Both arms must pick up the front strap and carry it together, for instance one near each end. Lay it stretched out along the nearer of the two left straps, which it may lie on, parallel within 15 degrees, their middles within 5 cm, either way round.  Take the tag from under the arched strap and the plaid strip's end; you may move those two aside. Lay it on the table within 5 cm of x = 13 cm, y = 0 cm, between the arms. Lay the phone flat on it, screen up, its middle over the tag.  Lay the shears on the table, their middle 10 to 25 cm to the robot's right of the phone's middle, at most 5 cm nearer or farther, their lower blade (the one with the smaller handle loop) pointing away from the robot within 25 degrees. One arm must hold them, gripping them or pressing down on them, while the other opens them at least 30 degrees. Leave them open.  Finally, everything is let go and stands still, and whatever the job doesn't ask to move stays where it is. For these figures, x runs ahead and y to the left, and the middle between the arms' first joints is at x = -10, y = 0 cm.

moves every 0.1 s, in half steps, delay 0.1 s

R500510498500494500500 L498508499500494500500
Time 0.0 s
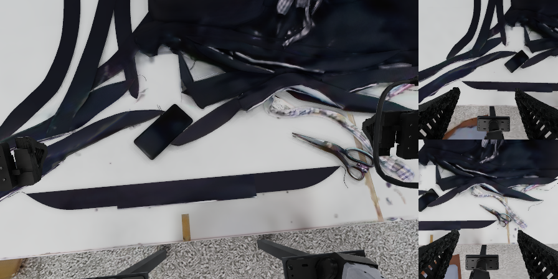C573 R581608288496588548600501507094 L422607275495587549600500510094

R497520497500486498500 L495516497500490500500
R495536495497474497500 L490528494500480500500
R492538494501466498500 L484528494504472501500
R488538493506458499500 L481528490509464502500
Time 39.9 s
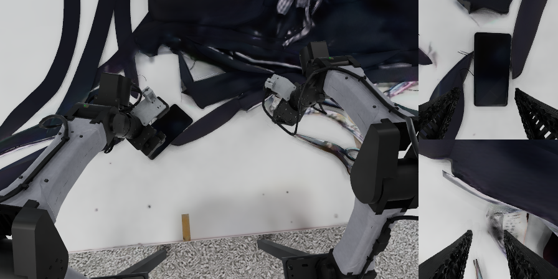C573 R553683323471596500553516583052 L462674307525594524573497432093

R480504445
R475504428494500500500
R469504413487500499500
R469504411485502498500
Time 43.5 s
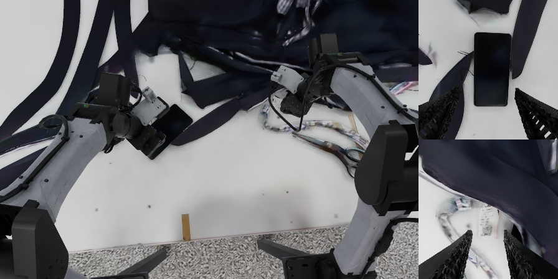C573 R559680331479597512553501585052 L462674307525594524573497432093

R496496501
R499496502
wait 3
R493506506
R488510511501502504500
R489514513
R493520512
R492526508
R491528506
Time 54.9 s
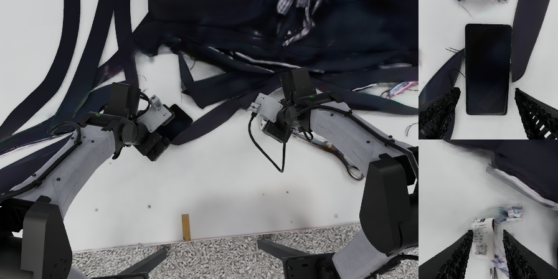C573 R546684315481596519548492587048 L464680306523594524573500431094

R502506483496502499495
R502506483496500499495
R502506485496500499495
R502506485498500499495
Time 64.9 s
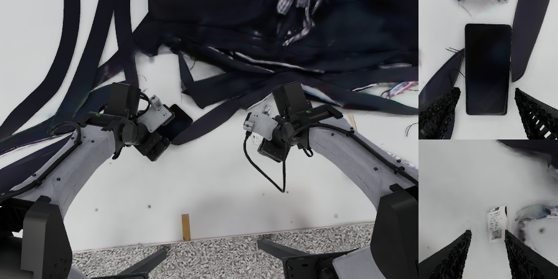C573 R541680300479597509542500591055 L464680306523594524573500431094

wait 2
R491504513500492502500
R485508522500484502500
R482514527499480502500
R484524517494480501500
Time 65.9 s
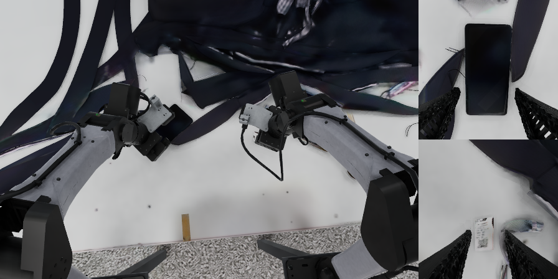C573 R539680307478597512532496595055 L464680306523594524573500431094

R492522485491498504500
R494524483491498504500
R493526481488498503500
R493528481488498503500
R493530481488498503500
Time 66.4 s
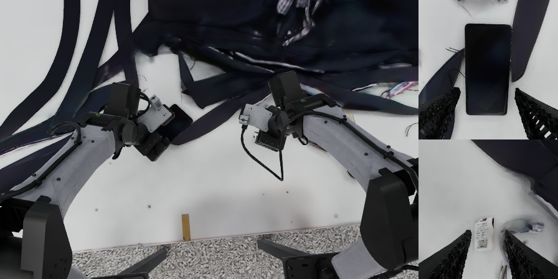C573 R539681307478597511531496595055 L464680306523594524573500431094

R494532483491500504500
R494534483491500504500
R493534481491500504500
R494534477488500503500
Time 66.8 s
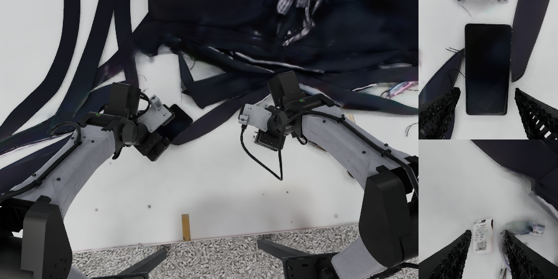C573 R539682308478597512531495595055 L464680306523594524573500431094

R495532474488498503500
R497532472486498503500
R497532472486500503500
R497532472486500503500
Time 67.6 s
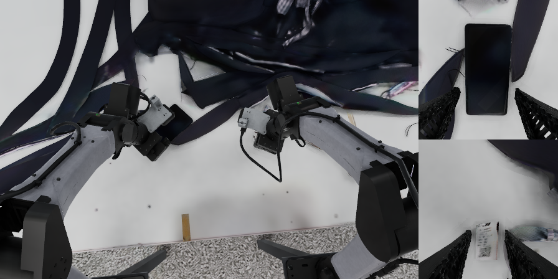C573 R538685306477597508530499595055 L464680306523594524573500431094

R498504492
R500504494
R500504494
R500504494
R501504496
R501504496
R501504498
R501504498
R501504498
R501504498
R501504498
R501504498
R501504498
R501504498498500500495
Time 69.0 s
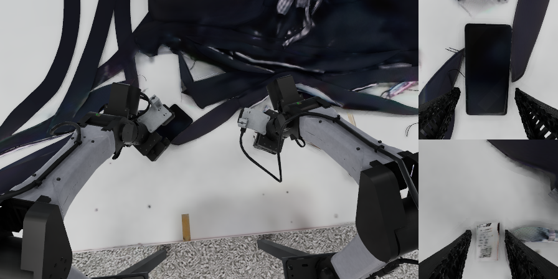C573 R538685306476597508531499595055 L464680306523594524573500431094

R501504498496500501495
R501504498496500501495
R502502500498500499495
R502502500498500499495
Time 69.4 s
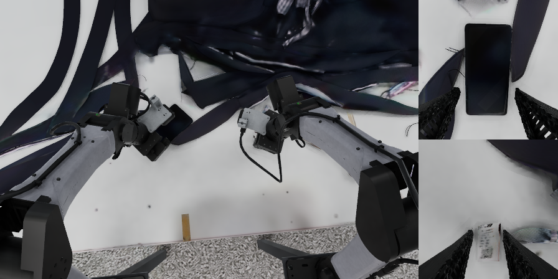C573 R538685305475597508531500595049 L464680306523594524573500431094

R502502500498500499495
R502502500498500499495
R504502499498500499495
R504504499498500499495
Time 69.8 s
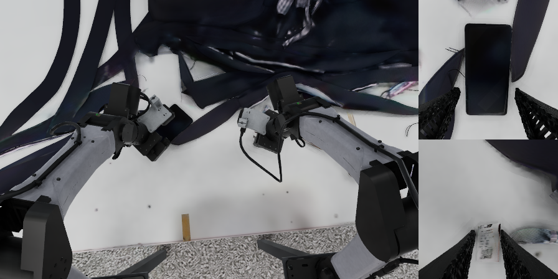C573 R538685305475597508531500595042 L464680306523594524573500431094

R504502499498500499495
R503502497497500497495
R503502497497500497495
R503504497497500497495
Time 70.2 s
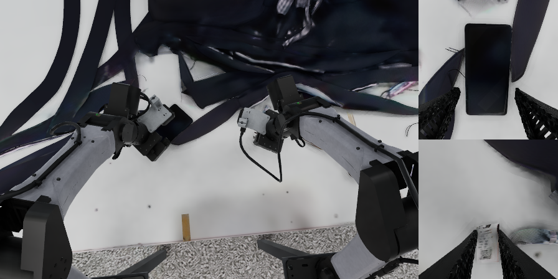C573 R537685306475596508531500595035 L464680306523594524573500431094

R505504497497500497495
R505502497497500497495
R503486495497500497495 L498496500
R500468494497500497508 L498494500
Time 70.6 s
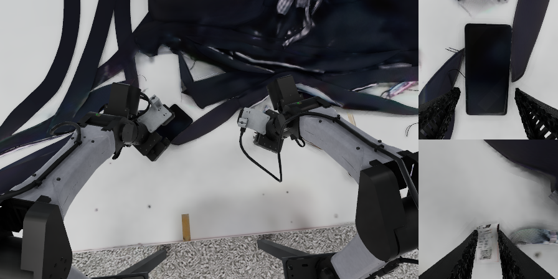C573 R537685306475596508531500595034 L464680306523594524573500431094

R485446483 L498494500
R473424474 L499496502
R470420481 L499496502
R453422479511504501500 L499496502
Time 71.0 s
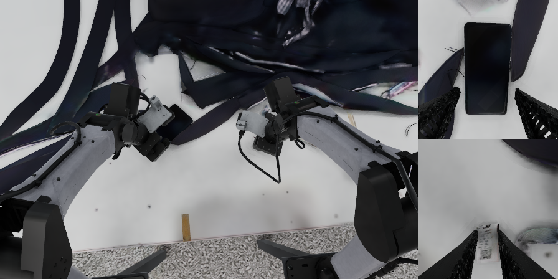C573 R536684301477597501531507595035 L464681305523594524573499431094

R443426478515508502500 L499498504
R443436478515508502500 L499498502
R440450466513508501500 L499500502
R442460465513512501500
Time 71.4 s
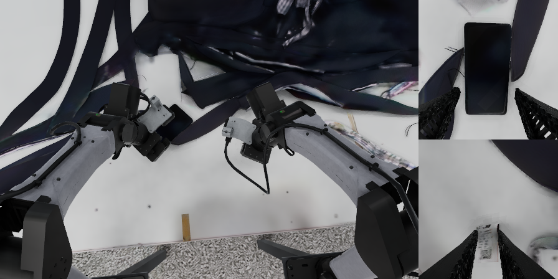C573 R527680294476597500531507595035 L464681305523594524573499431094

R450462474515512500500 L499502502
R443458478517512504500 L498504500
R437454481520512505500 L498504500
R441454488522512505500 L498506500
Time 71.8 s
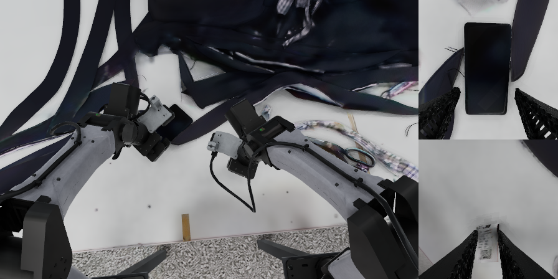C573 R519681285480598497533509594035 L464681305523594524573499431094

R434454486520512507500 L498506500
R432454484520512507500 L498508500
R439456489521512509500 L498508500
R434456486521512509500 L498510500
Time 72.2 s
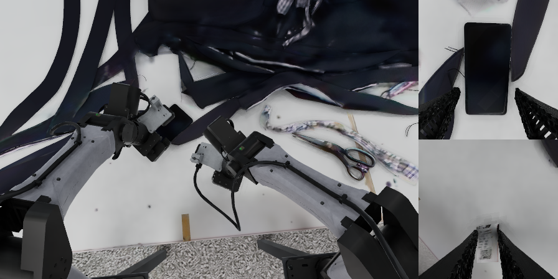C573 R510681277481598498535508593035 L464681305523594524573499431094

R435458490519514510500 L498510500
R441460494519512510500 L498510500
R447470503519510510500 L498514500
R454480514519510512500 L498518500
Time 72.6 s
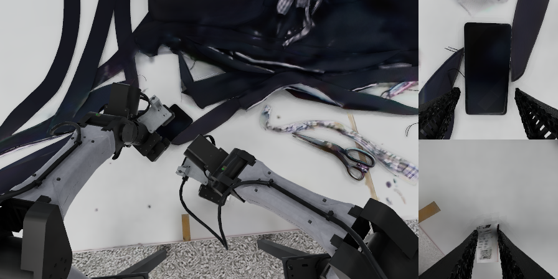C573 R503681270482598500537507592035 L464681305523594524573499431094

R457488517518508512500 L498520500
R465490517517506510500 L499520504
R473498517514504507500 L500520506
R480500518514504505500 L500518506
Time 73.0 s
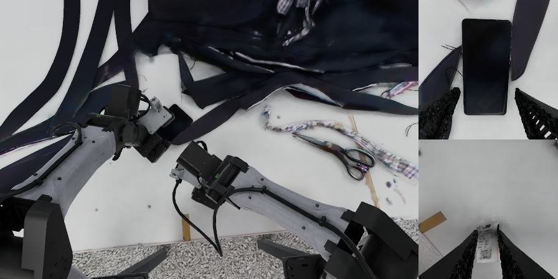C573 R499682269480598503540506592035 L464682305523595523573499431094

R480500520514502507500 L500518506
R482500519514502507500 L500516506
R480498520514500507500 L500518506
R478498520514500507500 L499518504
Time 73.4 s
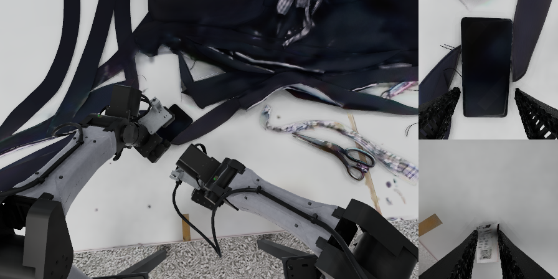C573 R499685269480598503541506591035 L464683305523595523573499431094

R480496518514500507500 L499516504
R484496517514500505500 L499514504
R486494516512500505500 L500512506
R487494516511500503500 L500512506
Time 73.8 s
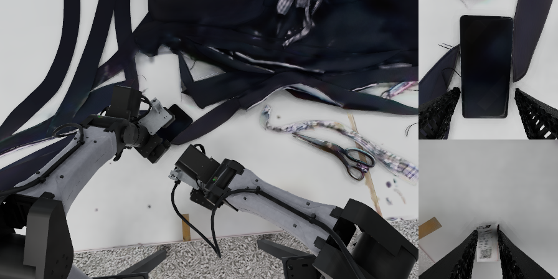C573 R498685269479598504540505591035 L464683305523595523573499431094

R487494516511500503500 L500512506
R489494513511500503500 L499510504
R491494513509500504500 L501506504
R494494510507502502500
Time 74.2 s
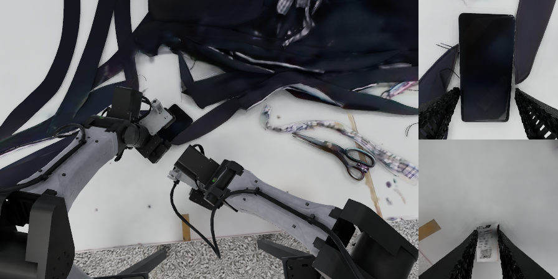C573 R497685270478597506540503592035 L464685305523594523573499431094

R496494507
R497494505
R499494504
R499496502
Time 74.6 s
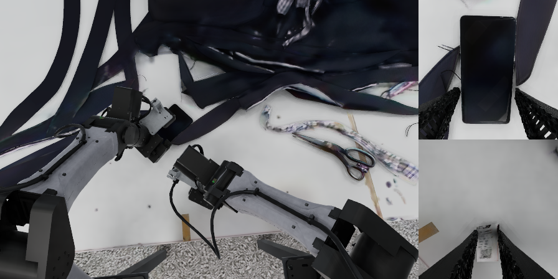C573 R497685271478597508541501591035 L464685306523594524573499431094

R498496500
R498494500
R498496500
R498496500
R498496500
R498496500
R498496500
R498496500
R498496500
R498496500
R498496500
R498496500
R498496500
R498492500500500500514 L500500498498502500460
R498490500500500500514 L500500498498502500460
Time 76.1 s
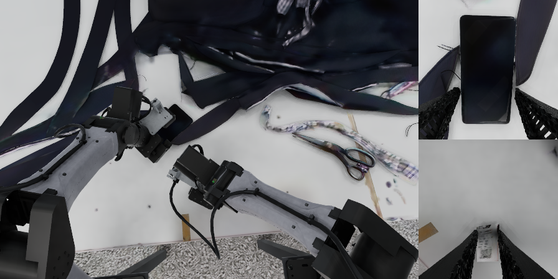C573 R497685271478597509541501591037 L464685306523594524573499431088

R498490500500500500508 L500500498498500500460
R498490500 L500500498498500500460
R502474501 L500500498498500500460
R507456502
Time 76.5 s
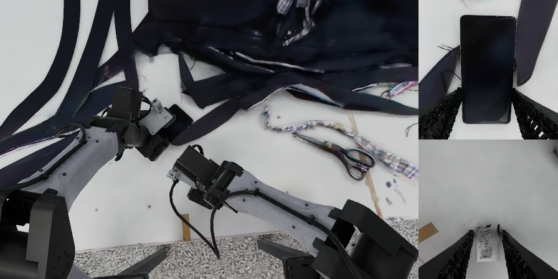C573 R497685271478597509541501591047 L464685306523594524572500431082

R521432509 L498484500
R535410514 L499470502
R532420512 L499466502
R553442515 L500452506
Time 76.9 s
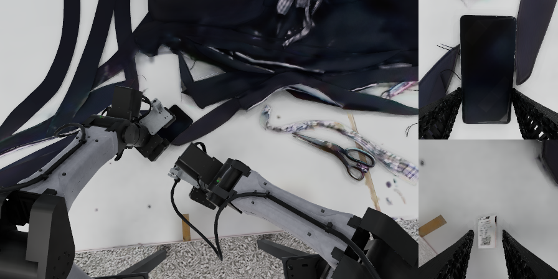C573 R499678271478597509542501591047 L464684305523595522572499431082

R574468514498494499500 L498438509
R590482514497492495500 L497428513506500499490
R599492510495492495500 L502422508510496498490
R598498502493490496500 L503418503514492497490
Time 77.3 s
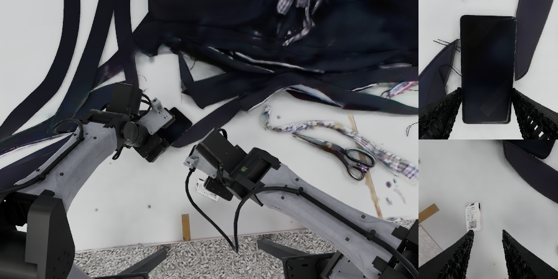C573 R509671276478597512544498590047 L464682303522596517572496431082

R581500496493488498500 L504418501516490498490
R580500496494488500500 L507422494516480498490
R580498498494486500500 L507436486516468498490
R567498495492488502500 L508452482512470499490
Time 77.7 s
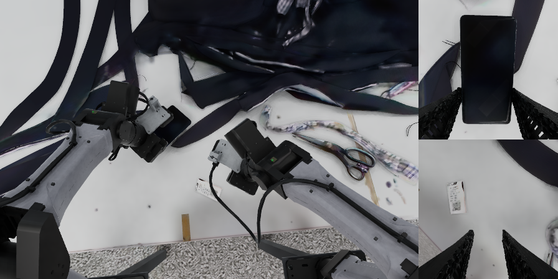C573 R523671279480597512543498590047 L464677301522596519574496433082

R571498494492488502500 L511460479512464499490
R573500494492486502500 L512460481516460500490
R559502489492488502500 L508458492520464499490
R564500492492488502500 L511454493523462500490
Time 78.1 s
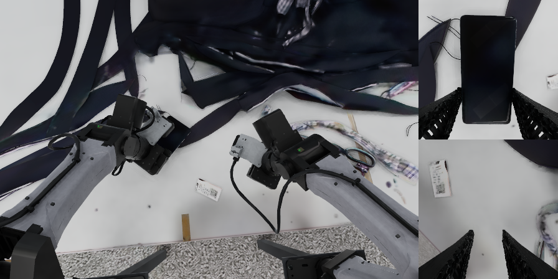C573 R535671283481598511543498590047 L465678292518597516582494443082

R568500491492486502500 L510454499527458499490
R552500487492488502500 L508456506527464499490
R561500489492488502500 L510456499524462498490
R563500488493486504500 L510458499526458497490
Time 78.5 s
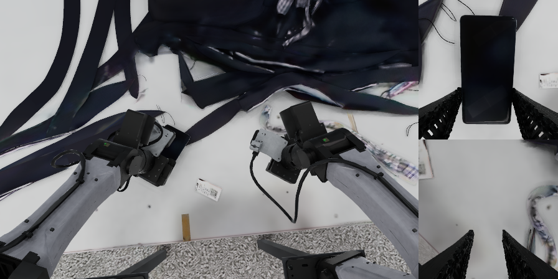C573 R545671285483598511542497591047 L467678285514597518589496454082

R578500490491488504500 L512460489526454497490
R585500493493488504500 L513460484526454497490
R580500492493486504500 L512460489526452497490
R577500493493484504500 L510464491526450497490
